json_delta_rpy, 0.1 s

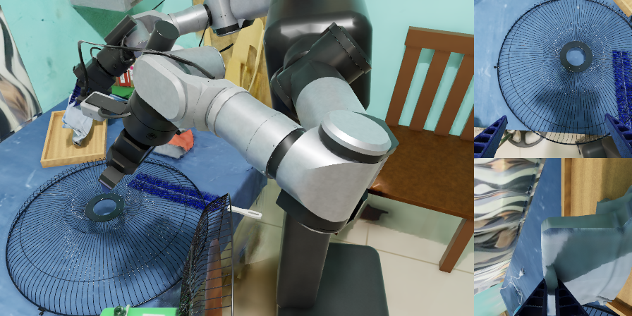R 662 -124 141, 74 24 -63, -60 -19 -78, 10. L 337 312 300, 53 -17 -83, -28 -96 2, 103. Camera 59 861 835, 8 -75 -66, -99 -11 0

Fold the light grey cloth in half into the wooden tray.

{"right": {"position": {"x": -6.0, "y": -1.5, "z": -7.0}, "rotation": {"roll": -0.4, "pitch": 1.2, "yaw": -0.2}, "grip": 0.00}}
